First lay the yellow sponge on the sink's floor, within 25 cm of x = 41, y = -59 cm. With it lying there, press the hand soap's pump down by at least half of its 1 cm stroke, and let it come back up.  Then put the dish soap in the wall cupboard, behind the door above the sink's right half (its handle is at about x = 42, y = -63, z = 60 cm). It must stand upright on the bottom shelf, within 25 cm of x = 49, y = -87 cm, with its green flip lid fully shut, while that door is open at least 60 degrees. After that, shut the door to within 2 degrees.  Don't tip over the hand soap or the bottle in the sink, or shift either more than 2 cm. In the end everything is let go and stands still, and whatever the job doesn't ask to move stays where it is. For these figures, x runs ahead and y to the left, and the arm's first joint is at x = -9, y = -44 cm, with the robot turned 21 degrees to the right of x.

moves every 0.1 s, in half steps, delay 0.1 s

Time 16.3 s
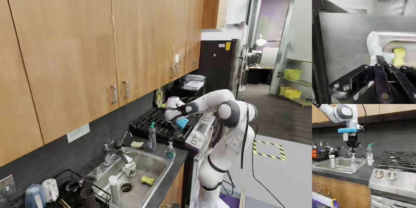C520 R532678534498600500455499411000e600579440

R491528504504506502500
R491526504504504502500
R491526504504504502500
R491524504
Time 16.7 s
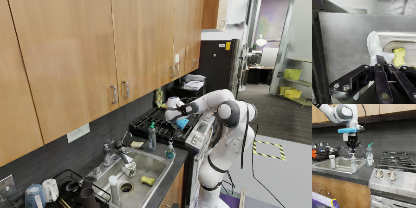C520 R532679535498600500454499411000e600579440

R492522503
R495514502
R496508500
R497508496
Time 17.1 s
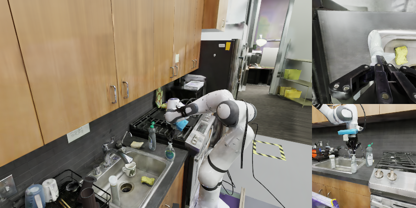C520 R531680535497600502453500412000e600579440

R497508496
R499508497
R499508497
R499508497
R499508497
R499508497
R500508496
R500508496
R500498496
R499488497
R499472497
R499454497
R489428508503498499540
R482404518504496500540
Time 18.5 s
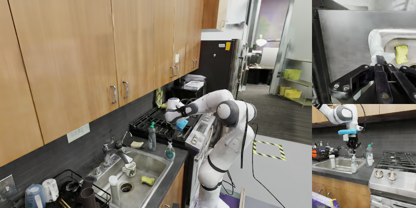C520 R531678536497600503453501412003e600579441

R454400548514488503540
R433404576523482508540
R409412604533474510540
R394418629541468512540
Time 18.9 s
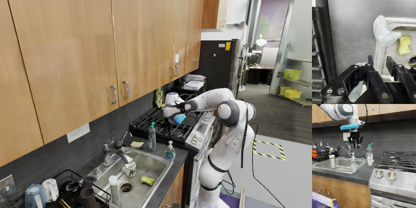C520 R520666547490598515459510409042e597578443

R393426636542466511540
R396432638542466511532
R412440621536470510524
R426444603529474509515
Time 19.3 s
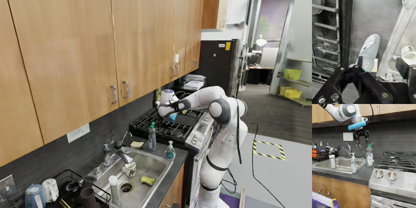C520 R507660563481593532470526408071e589577448

R444452577521480507507
R459456557515484506500
R474464536509488505500
R483468523505492503500
